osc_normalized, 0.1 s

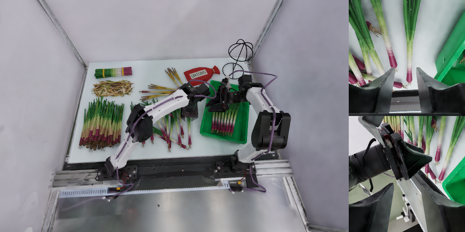R 273 -177 183, 16 89 -42, -2 -42 -91, 43. L 257 -75 93, 20 -1 -98, -5 -100 1, 35. Camera -169 13 963, 45 -1 -89, -5 -100 -1

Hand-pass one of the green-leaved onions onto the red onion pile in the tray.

[0.000, 0.000, 0.000, 0.000, 0.000, 0.000, 0.02, -0.001, -0.003, -0.019, 0.003, 0.006, -0.001, 0.20]
